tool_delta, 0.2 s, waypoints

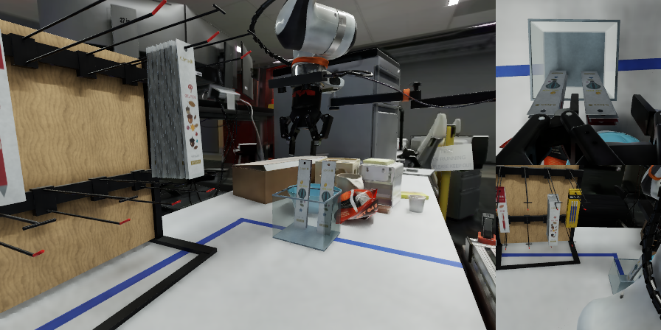R 141 58 653, -11 98 -15, -80 0 60, 53. Camera 267, 0 13 99, 100 2 0

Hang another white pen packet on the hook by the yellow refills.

R501501501500500500501
